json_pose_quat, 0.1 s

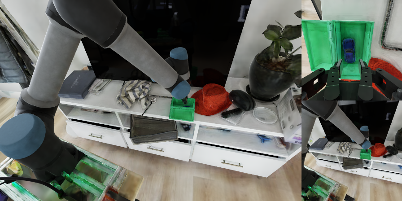R 572 -339 85, 3 -16 -99, 97 23 -1, 32. Camera -35 -472 692, 61 37 -70, 43 -90 -10
{"arm": {"position": [0.572, -0.339, 0.085], "rotation": [0.061, 0.619, 0.781, -0.056], "gripper": 0.032}}

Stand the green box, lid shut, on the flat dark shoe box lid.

{"arm": {"position": [0.582, -0.350, 0.096], "rotation": [0.014, 0.486, 0.872, -0.048], "gripper": 0.027}}
